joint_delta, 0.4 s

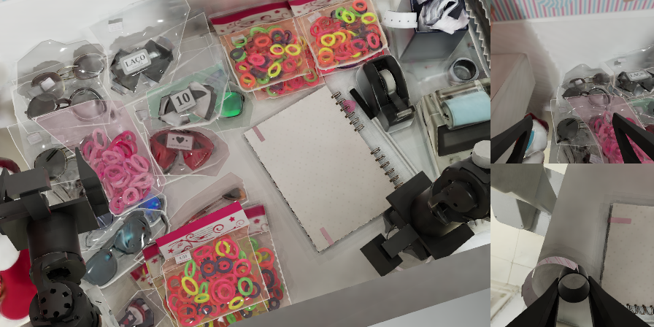R joints -7 -66 53 130 21 -33 62, 247 -171 54, -8 25 -96, 94 34 1, 31. L joints -29 -9 9 -126 -11 25 15, 452 254 145, 94 1 -34, -1 -100 -4, 89. Camera 163 75 982, 25 -8 -96, -29 -96 0

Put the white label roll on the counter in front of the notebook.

R524500515490513509472493 L501499497499498502499500
